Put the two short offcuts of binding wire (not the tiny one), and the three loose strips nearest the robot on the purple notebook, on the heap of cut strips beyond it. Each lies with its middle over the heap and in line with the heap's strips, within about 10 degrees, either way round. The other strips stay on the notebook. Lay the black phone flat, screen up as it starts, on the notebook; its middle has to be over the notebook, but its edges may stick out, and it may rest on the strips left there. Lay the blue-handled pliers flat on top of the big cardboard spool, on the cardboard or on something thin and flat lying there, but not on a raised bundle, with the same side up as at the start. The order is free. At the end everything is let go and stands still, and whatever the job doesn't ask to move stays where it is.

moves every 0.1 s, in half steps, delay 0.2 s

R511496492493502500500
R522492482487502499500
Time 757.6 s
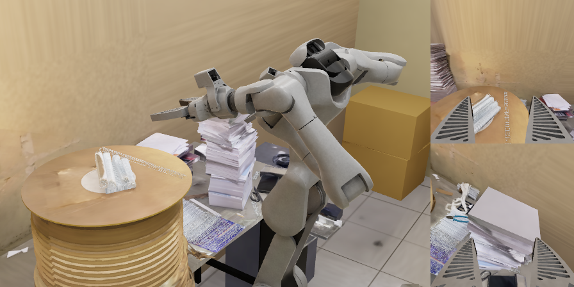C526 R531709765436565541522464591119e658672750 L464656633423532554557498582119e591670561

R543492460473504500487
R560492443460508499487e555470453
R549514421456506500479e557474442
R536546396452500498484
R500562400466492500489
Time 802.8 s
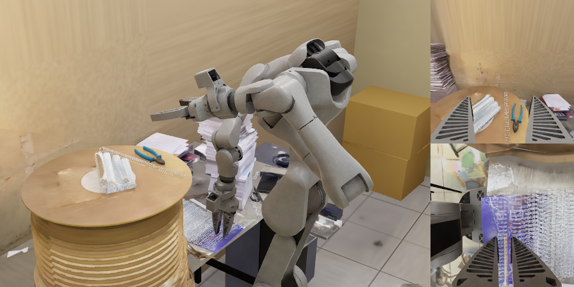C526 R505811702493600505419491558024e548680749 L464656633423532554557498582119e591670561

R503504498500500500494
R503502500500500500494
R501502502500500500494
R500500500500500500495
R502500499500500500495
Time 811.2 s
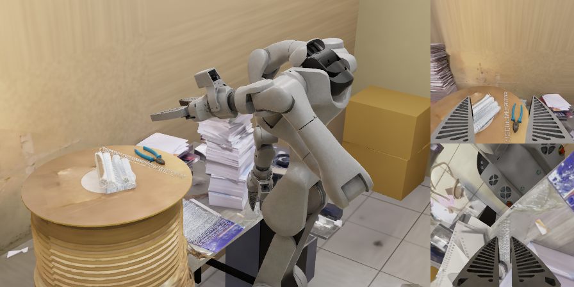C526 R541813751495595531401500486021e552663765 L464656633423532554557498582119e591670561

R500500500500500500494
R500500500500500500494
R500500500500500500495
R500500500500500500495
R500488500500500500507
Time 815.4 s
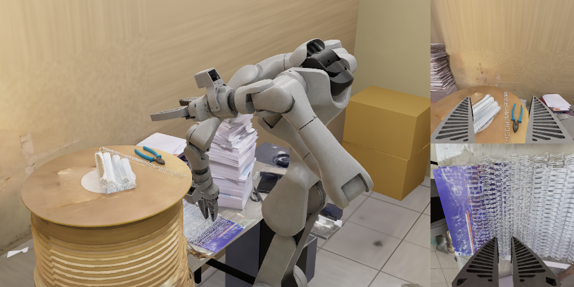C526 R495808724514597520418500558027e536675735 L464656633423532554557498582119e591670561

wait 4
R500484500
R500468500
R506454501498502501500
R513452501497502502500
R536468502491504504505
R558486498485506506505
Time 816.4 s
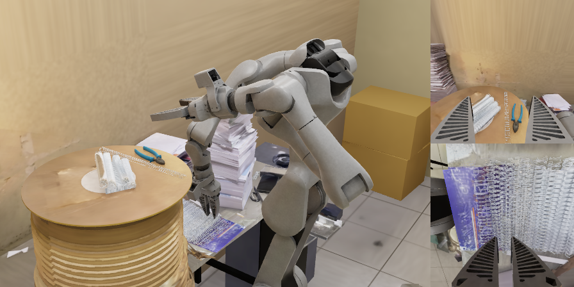C526 R497801723513597519418500557027e539672742 L464656633423532554557498582119e591670561

R594500497479508508511
R615506492471508511509e603480628
R626506491469510512512e626478622
R621504495471510511509
R616502515472508512517
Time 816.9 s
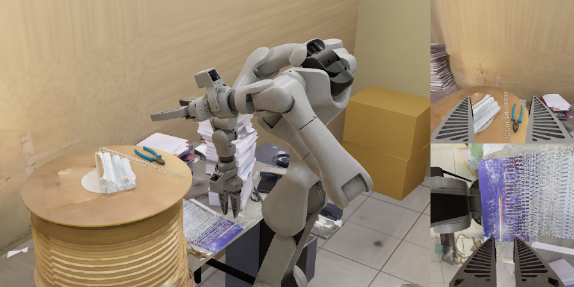C526 R521802721505600498420506560042e559666765 L464656633423532554557498582119e591670561

R613500535473506514514
R596492559476506512511
R577486580481504511506e673454519
R550482605488500511509e654460499
R545484615491500509507
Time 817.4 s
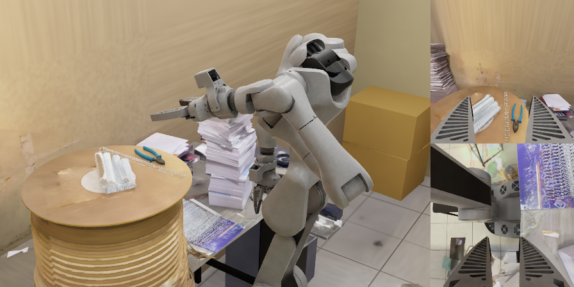C526 R551804731497597476419511558062e596658781 L464656633423532554557498582119e591670561

R526484626495498511509
R517482630499498508506
R510482635500496507508
R510484635500492507506e528506488
R510486632502490506514e509512496
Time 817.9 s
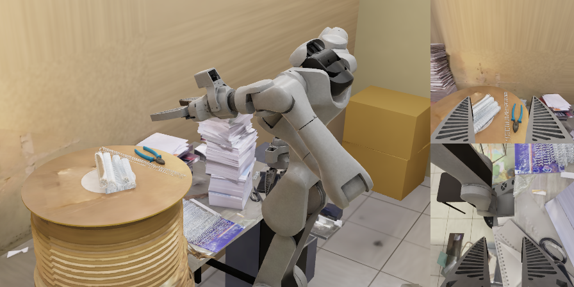C526 R562801761493595471416510553075e618652779 L464656633423532554557498582119e591670561

R517492628503490505512
R508494629505484504506
R500496628505480504500
R488502611508478501500
R478508594509476499500
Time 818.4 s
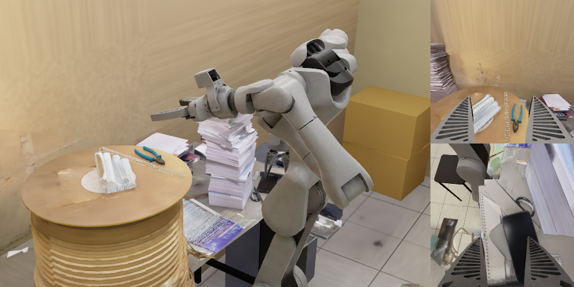C526 R565798796493596473409505541088e615656780 L464656633423532554557498582119e591670561

R470508561507478500500
R470512531506484501500
R480506514503492500500
R488502504
R490498500
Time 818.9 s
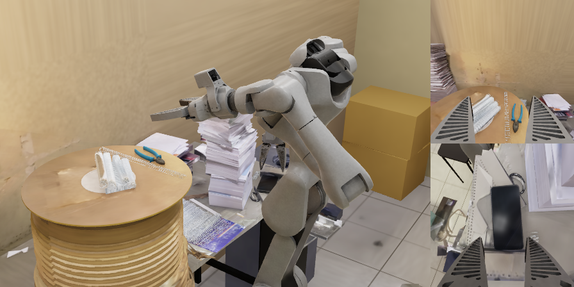C526 R561800811498598479404504527088e603663781 L464656633423532554557498582119e591670561

R490498500
R488498501
R493498500
R494498499
R496498501
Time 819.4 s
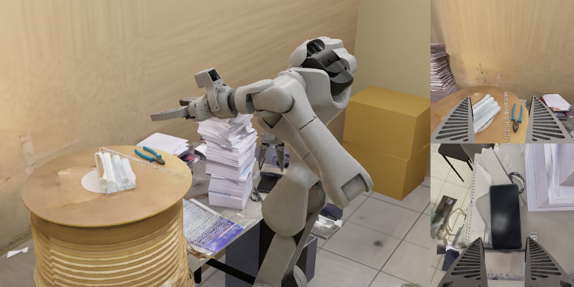C526 R560800811498598479404504527088e602663781 L464656633423532554557498582119e591670561

R498500501
hold
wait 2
R495510496501498502500
R493522493502496503500
R497542490505494504500
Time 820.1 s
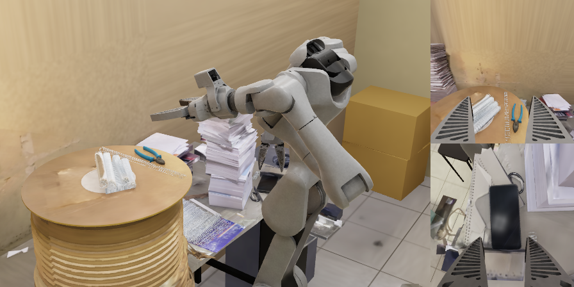C526 R559800810497598479404503527088e601664781 L464656633423532554557498582119e591670561

R501556487507492503500
R505548487504494499500
R510538490
R508528497
R505524497
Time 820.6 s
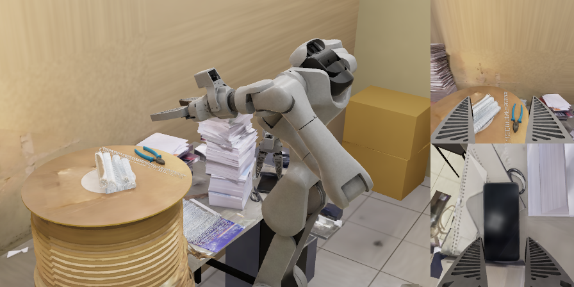C526 R558810808495598482403499523088e600668780 L464656633423532554557498582119e591670561

R502512496
R502506496
hold
hold
hold
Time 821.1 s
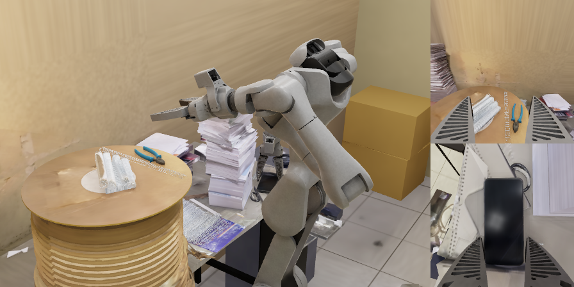C526 R558813807496598482403500522088e599670779 L464656633423532554557498582119e591670561

hold
R501500502500500500494
R501500502500500500494
R499500498500500500488
R499500498500500500488
R500500500500500500488
R500500500500500500494
R500500500500500500494
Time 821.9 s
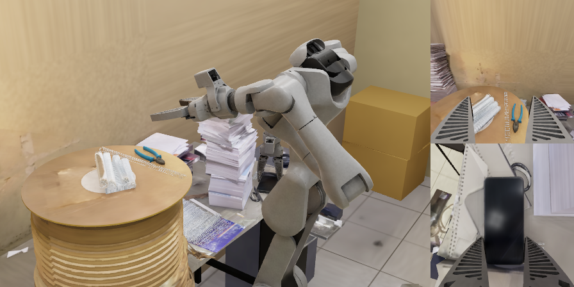C526 R559813807496598482403500522081e599670779 L464656633423532554557498582119e591670561

R498486501500500500494
R500472500500500500504
R503464505
R505462507
R503476508
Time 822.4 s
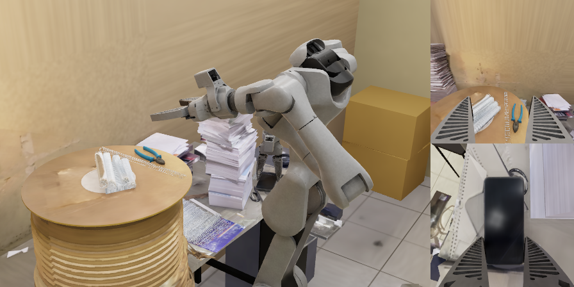C526 R558809806495598481403500523082e600667780 L464656633423532554557498582119e591670561

R503490508
R508498504
R510500503
R511502505
R512502504
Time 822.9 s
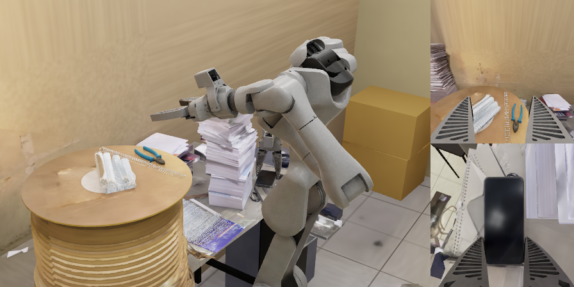C526 R557806807494598482403499523082e602663781 L464656633423532554557498582119e591670561

R508500501
R504500502
hold
hold
hold
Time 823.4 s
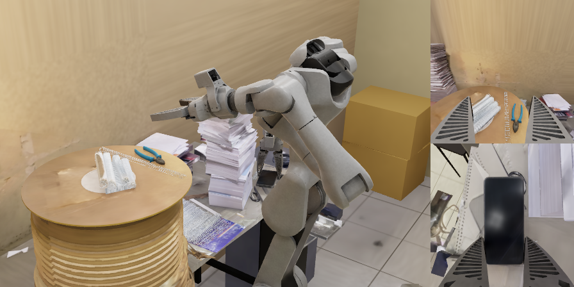C526 R558806808496598482403500523082e603663781 L464656633423532554557498582119e591670561

hold
R504498488
R507494478500502503500
R505484459502508506500
R506478442503512508500
R494474426504514509500
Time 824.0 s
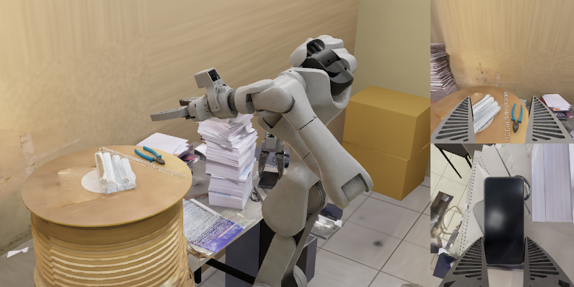C526 R561806801495598482403500524082e608660780 L464656633423532554557498582119e591670561

R485474420505516511500
R475478410504518512500
R471482403505518511500
R464488391508520511500
R458490382506520513500e535514480
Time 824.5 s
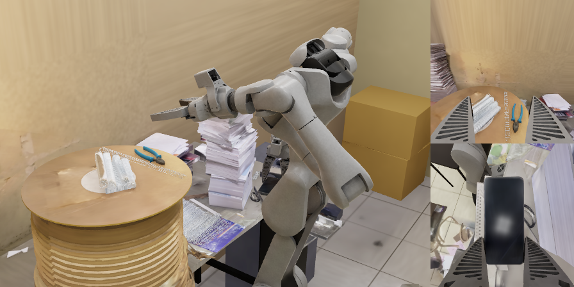C526 R560802778487598486407493536082e623653778 L464656633423532554557498582119e591670561

R458496378507520510500e496520501
R458502375506520505500
R462508370502514499500
R459512370502510496500
R451512375500508493500
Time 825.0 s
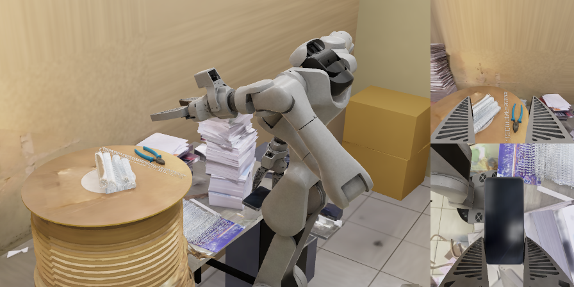C526 R545800750476597497416481552081e618659777 L464656633423532554557498582119e591670561

R449516377498504487500
R431516389498502487500
R424516397497500485500e365584448
R426520410498500487500
R435526419498500487500
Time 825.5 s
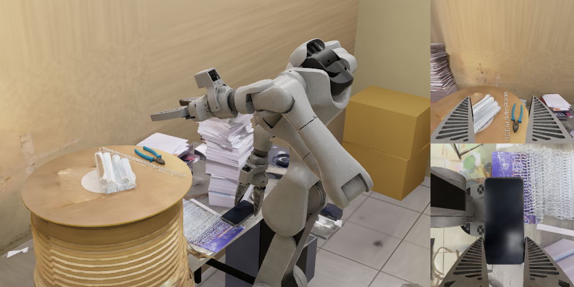C526 R524801724483599498419487557081e588677774 L464656633423532554557498582119e591670561

R457534442499500491500
R471540462
R489536478e470504482
R495528489e477494492
R492510499
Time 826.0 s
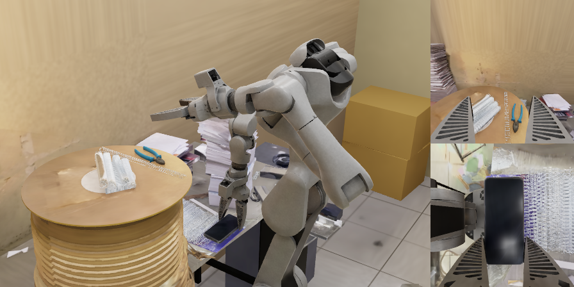C526 R515810711489599497418493557081e570687764 L464656633423532554557498582119e591670561

R492500503
R500500503500500500514
R501500502500500500509
hold
hold
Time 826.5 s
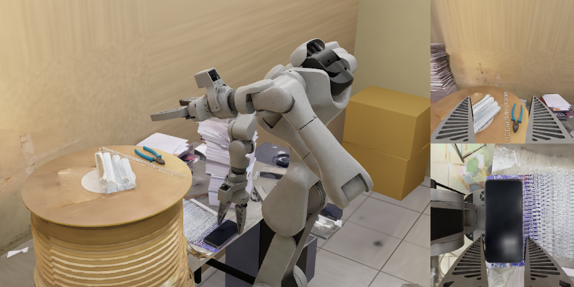C526 R513811711489599497418492557090e568686763 L464656633423532554557498582119e591670561

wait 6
R500482500
R500464500
R502454503495496503500
R507450507490492507500
R523458515484484512494e560426568
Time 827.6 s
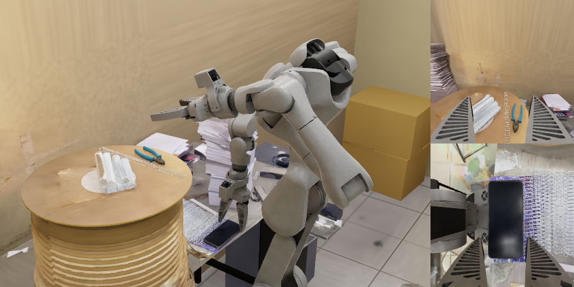C526 R515805710489599495418494556090e572681767 L464656633423532554557498582119e591670561

R536464519474478516494e594414573
R539458524468474520488
R540456528466472522488
R543458540473466521488
R543464558483458524488
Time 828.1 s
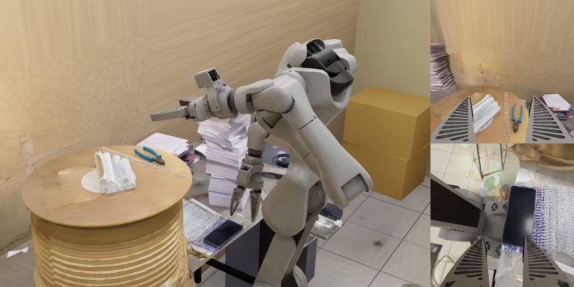C526 R529797713482593468407495538072e593665779 L464656633423532554557498582119e591670561

R548470574494448526488
R552474588504440529488
R550480595514436530488e555480488
R548486596521436529488e544484489
R545490598522436528488
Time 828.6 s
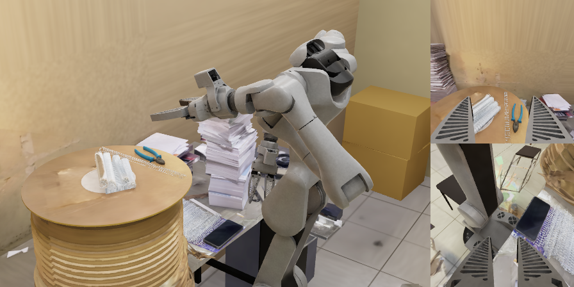C526 R543791730481587455404473488047e615654780 L464656633423532554557498582119e591670561

R536490599524436527488
R530496604524436527490
R526498606524436527495
R523502609523438523500
R516502609525440521500
